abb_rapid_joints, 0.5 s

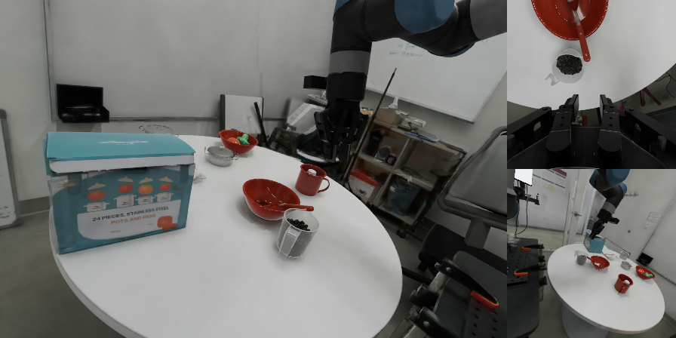R joints -198 -78 106 -102 -94 2, 473 -29 245, -30 3 -95, -31 -95 7, 29. Camera 270 497 402, 56 -72 -42, -69 -68 25
MoveAbsJ [-197.8,-77.5,106.3,-101.8,-93.9,1.5], vmax, fine, tool0;
g_MoveTo 29.5;

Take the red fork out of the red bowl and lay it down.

MoveAbsJ [-196.3,-56.0,90.3,-98.3,-94.9,-9.8], vmax, fine, tool0;
g_MoveTo 29.6;
